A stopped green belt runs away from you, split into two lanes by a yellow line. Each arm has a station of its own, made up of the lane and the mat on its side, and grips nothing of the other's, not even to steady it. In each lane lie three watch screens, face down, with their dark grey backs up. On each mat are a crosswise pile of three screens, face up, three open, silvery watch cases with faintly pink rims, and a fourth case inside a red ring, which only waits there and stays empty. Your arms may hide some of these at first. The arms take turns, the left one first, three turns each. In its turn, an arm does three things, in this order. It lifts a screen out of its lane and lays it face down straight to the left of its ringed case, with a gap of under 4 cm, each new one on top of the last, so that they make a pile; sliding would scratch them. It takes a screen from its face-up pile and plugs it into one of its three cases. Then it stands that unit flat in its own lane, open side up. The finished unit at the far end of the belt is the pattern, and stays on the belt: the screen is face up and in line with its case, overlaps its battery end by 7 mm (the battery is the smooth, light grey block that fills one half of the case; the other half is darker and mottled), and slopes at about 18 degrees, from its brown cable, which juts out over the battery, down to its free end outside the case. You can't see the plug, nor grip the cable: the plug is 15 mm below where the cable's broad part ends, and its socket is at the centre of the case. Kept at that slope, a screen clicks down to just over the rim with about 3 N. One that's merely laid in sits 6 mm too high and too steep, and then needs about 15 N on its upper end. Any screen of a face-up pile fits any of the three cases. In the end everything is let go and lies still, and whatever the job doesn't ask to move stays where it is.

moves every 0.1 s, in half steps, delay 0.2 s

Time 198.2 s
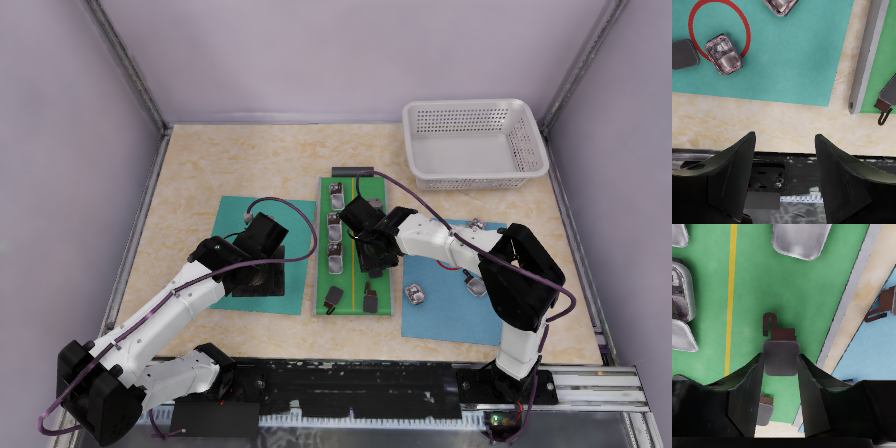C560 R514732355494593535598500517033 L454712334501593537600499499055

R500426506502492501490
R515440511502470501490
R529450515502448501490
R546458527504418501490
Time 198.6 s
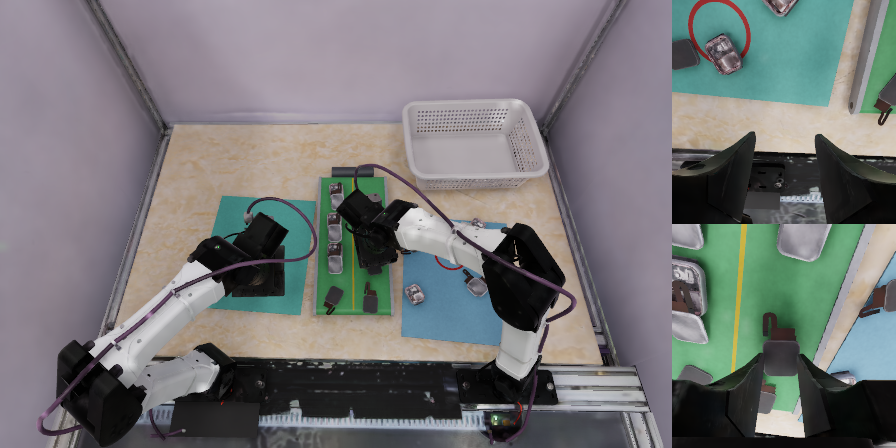C560 R513727355493594533598500520033 L454712334501593537600499499055

R560462537508398502490
R565468541510380503490
R560470542511370504490
R553472539511362505490
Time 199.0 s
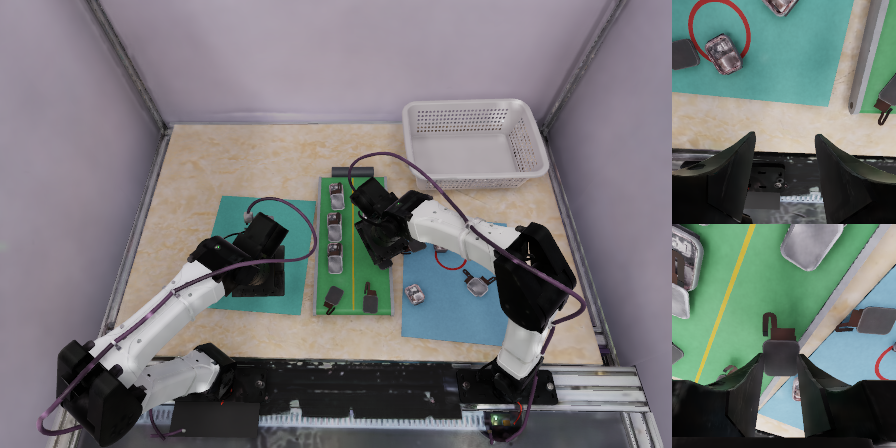C560 R519725358484595528587500550033 L454712334501593537600499499055

R554472536511358505490
R557474532509356505490
R554478534508356507490
R550498528505366506490
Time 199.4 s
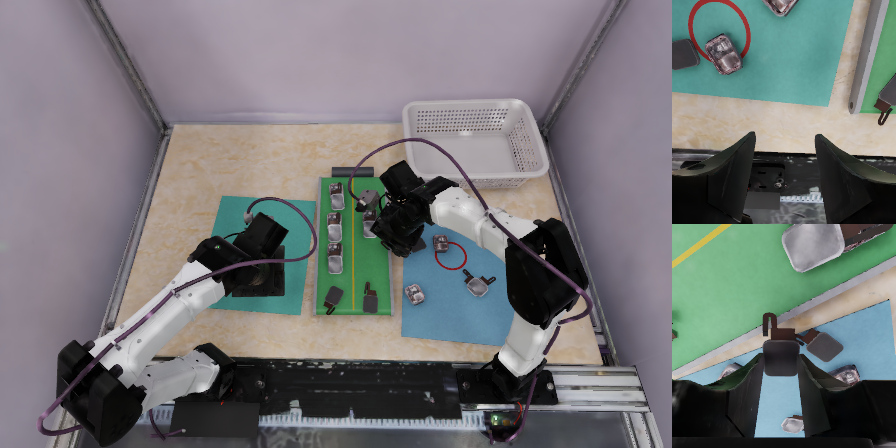C560 R529724364471594515544499590033 L454712334501593537600499499055

R549516517501376504490
R534528504501404504490
R521530498500428506490
R508524494500454508490
